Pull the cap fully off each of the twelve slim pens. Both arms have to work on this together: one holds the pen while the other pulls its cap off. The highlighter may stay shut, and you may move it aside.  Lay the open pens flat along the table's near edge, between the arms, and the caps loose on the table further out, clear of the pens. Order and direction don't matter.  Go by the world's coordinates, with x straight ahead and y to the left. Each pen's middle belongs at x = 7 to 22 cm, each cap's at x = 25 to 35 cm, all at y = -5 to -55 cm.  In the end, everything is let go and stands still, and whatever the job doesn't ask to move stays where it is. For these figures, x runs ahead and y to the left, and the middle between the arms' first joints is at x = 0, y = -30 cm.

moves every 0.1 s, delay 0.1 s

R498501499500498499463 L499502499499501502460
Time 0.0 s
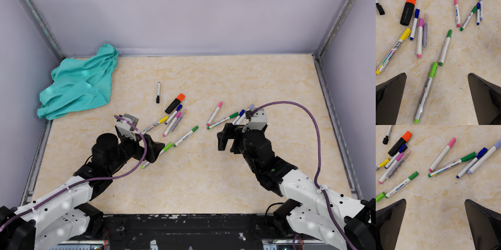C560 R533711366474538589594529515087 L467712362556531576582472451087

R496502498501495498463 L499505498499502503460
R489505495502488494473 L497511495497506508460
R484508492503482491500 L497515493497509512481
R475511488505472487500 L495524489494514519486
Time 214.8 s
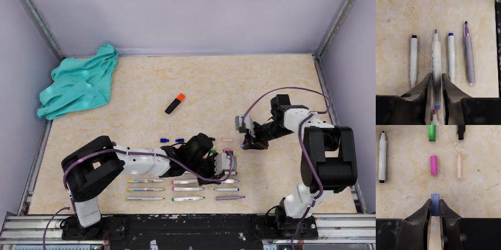C560 R545733363426568501502500600011 L525736333577564494497494400012

R497511504499498504490 L518502507505497492490
R497508505501499504490 L514501506504498493490
R497508504501499504490 L511501503503499494490
R497506501500499504490 L508499501502499495490
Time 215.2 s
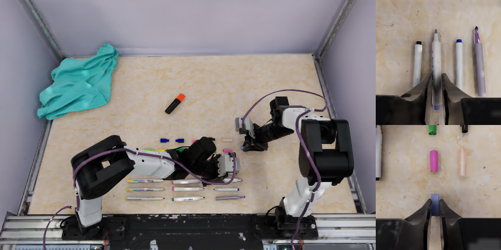C560 R545737364426568499501502600011 L528739335578562498499498400012

R497505498499499504490 L506499499501500496490
R497503497498499504490 L504498498501500497490
R497502496497500504490 L504498497500500497490
R497502496497500504490 L503498497500500497490
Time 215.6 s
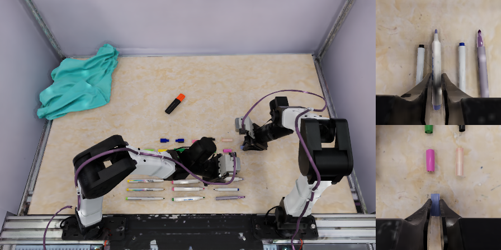C560 R545738365426568500500500600011 L529739335579561499499499400012

R497501496497500504490 L503498497500500497490
R497501496497500504490 L503499497
R498500497498500503490 L501500497
R498499499 L501501498
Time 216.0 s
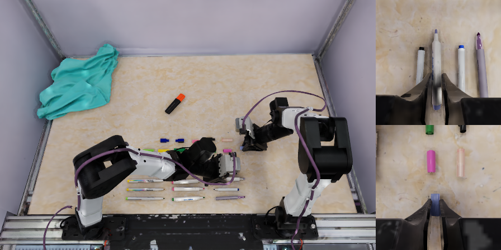C560 R545739364425566499500501600011 L530739335581559499500500400012

hold
hold
hold
hold
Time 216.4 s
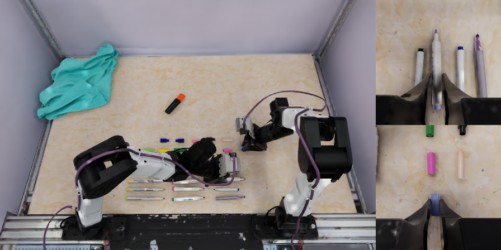C560 R544739364424565499500501600011 L530739335581559500500500400012

hold
R501500499500500500514 L499500499500500500514
R501500499500500500514 L499500499500500500513
R500500500500500500513 L499500499500500500512
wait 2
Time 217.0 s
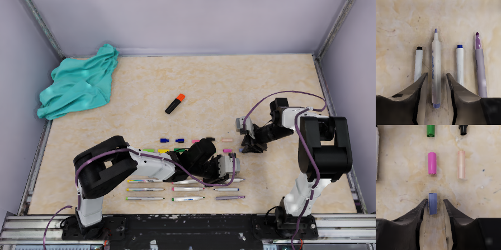C560 R544739364424565499500502600024 L530739335581559499500499400023

hold
hold
R500485505503500500500 L504479502502500497500
R501470511506500499500 L508460505503500495500
